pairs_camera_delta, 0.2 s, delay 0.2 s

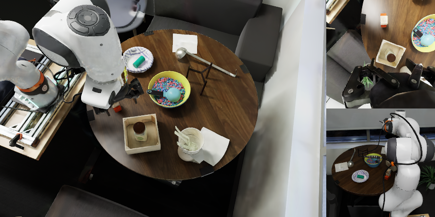R -131 -3 664, -1 44 90, 88 -42 22, 88. Camera 817, 1 -44 -90

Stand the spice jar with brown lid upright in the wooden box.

position x=+3 y=+2 z=+0 rotation rx=+0.0 ry=+0.0 rz=-0.1
